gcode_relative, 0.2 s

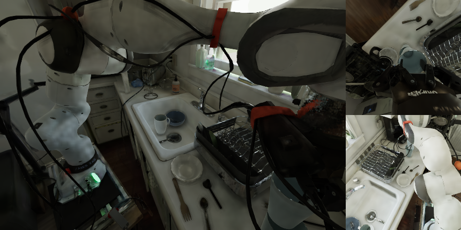R 290 -661 271, 9 -11 -99, 79 61 0, 56. Camera -3 -599 553, 58 60 -54, 72 -70 0

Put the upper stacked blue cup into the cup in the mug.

G91 G1 X-10.3 Y23.7 Z-4.3 A1.1 B0.9 C0.9 S84.0
